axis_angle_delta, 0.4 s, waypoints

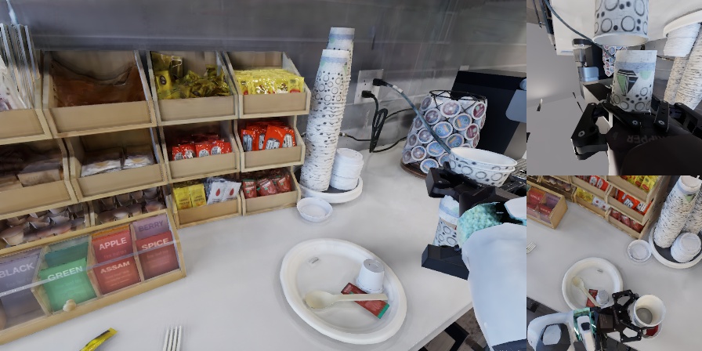R 471 41 217, 61 -79 2, 79 61 -1, 82. Camera 277 549 416, 79 -39 -48, -43 -90 2

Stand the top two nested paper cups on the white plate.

position: 7.8 15.6 -3.8; rotation: 0.33 0.39 0.86 26.7; gripper: 8.2
